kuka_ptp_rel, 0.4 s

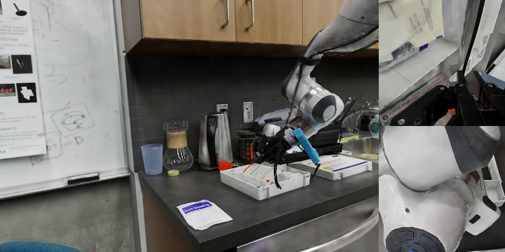R joints 7 13 -12 -132 84 128 -65, 571 100 70, 35 73 -59, -5 64 77, 16. Camera -125 646 317, 92 -38 -12, -39 -92 -6

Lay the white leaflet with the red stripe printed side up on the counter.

PTP_REL {A1 1.65, A2 -2.09, A3 0.17, A4 -0.75, A5 -0.11, A6 1.17, A7 1.95}
GRIP(16.0)
